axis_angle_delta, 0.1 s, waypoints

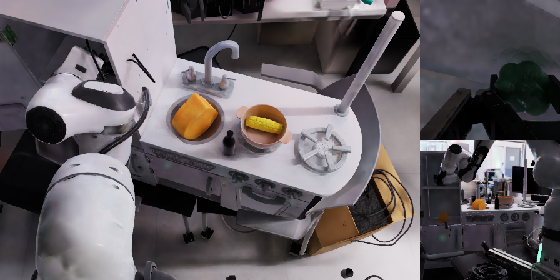R 842 233 184, 83 7 -55, -17 97 -15, 53. Camera 267 -62 904, 45 1 -89, 1 -100 0

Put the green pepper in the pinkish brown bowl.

position: -9.1 1.3 2.6; rotation: 0.09 0.26 -0.96 1.8; gripper: 1.2
